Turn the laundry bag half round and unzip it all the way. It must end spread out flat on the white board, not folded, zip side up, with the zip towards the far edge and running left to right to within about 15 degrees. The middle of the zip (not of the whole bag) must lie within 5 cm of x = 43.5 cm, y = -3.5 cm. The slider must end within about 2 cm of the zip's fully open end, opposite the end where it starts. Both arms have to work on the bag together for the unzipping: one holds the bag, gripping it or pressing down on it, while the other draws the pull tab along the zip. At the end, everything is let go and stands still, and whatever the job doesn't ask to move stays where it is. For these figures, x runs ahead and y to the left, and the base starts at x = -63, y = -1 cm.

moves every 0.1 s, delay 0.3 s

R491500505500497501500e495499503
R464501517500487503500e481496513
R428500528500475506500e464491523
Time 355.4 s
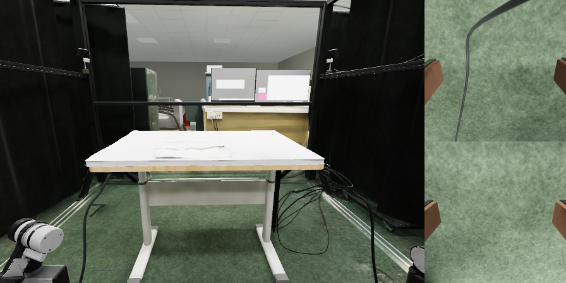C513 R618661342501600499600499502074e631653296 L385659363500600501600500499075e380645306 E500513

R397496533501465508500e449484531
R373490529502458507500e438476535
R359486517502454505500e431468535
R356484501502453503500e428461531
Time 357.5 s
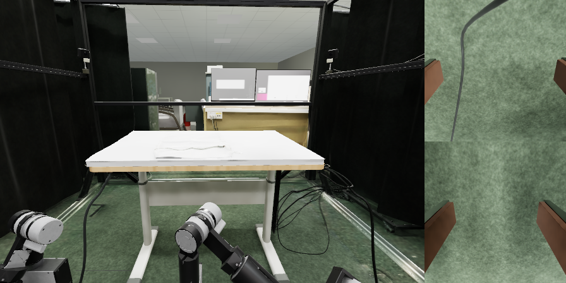C513 R491646342499600501503499600053e562612321 L389652362503600500600497499075e384642310 E500513

R500480501499500498500 L507484499
R499476501 L509480500501500498500
R502465502501492501500 L515469498500500497500
R499476502500492499500 L510479500
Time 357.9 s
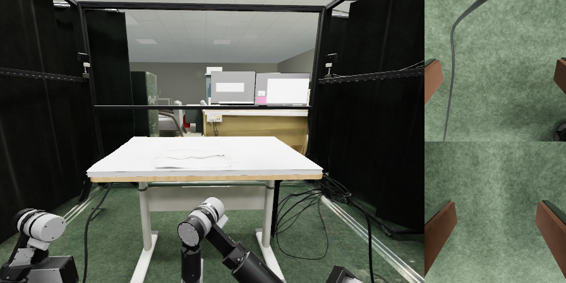C513 R491645343499600501503499600052e561611321 L394652362507600500600493499075e388642310 E500513

R500476502500490500500 L510479500500500497500
R500480502499492498500 L507484498
R499476502499491498500 L509479500500499498500
R502465502501484501500 L515467498500500497500
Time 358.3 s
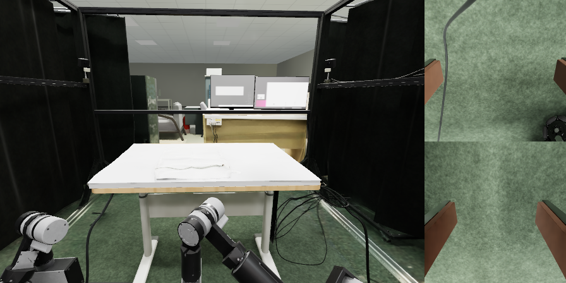C513 R491644343498600501496499600052e561611321 L398653363510600501600490499075e390644309 E500513

R499476502500491499500 L510478500
R500476501500490500500 L510478500500500498500
R500480501499492498500 L507483499
R499476502499491498500 L509478500500500498500
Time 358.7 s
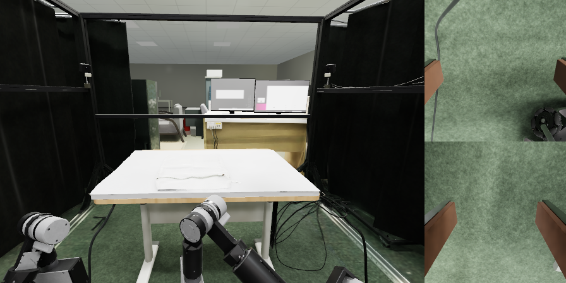C513 R492643344498600501476499597052e561611321 L403653362514599501599486500075e394644309 E500513

R501465502501484502500 L515466498499500497500
R499476502500491499500 L510477500
R501476502500491499500 L510477500500500498500
R499480501500491498500 L507481499
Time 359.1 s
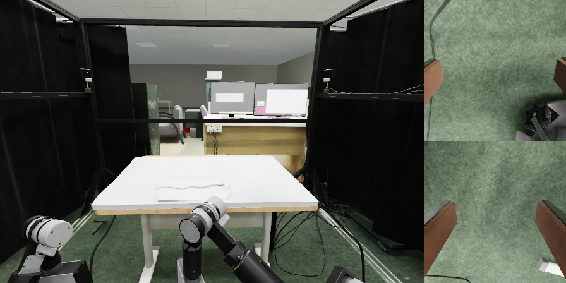C513 R492644345498600500459499591052e561611321 L408655362517598500598483500075e397645308 E500513

R498476502500490498500 L509476500501499497500e498477498
R502465502500484501500 L515464498500500496500e503472504
R499476502499491499500 L509476500
R500476502500491500500 L510475500500500498500
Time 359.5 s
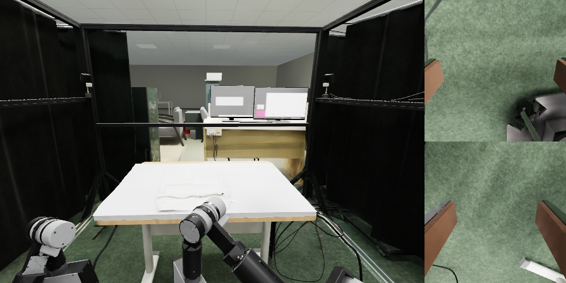C513 R492645346499600501449499586052e561611321 L412656362520598500598480500075e399645307 E500513

R500480501500492498500 L507481499
R500477502500491500500 L510476500500500498500
R500481502499492498500 L507481498
R499476502500490498500 L510474500500500498500e496476499
